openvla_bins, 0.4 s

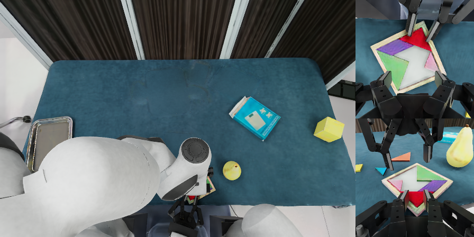R 49 312 780, 28 -62 73, 95 27 -14, 27. L 61 226 789, 5 45 89, -100 5 4, 73. Camera 866, -1 -40 -91

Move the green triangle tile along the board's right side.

128 128 128 128 128 128 80 140 128 130 138 140 144 218
